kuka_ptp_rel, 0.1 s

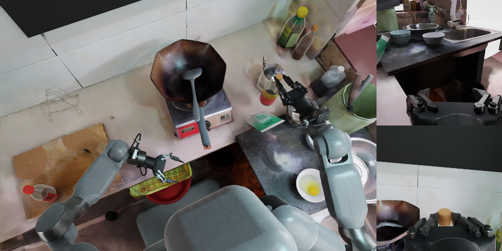R joints 63 -56 -83 127 56 -26 -17, 399 -524 419, 97 -5 -23, -3 -99 11, 28. L joints 5 -62 62 -69 -39 -22 70, 299 -69 109, -59 -71 -38, -77 64 -1, 87. Camera 93 -4 1312, 30 -15 -94, -45 -90 0

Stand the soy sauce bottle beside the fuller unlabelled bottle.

R: PTP_REL {A1 0.48, A2 0.49, A3 1.23, A4 -0.16, A5 0.90, A6 -1.30, A7 1.26}
R: GRIP(0.0)
L: GRIP(89.1)
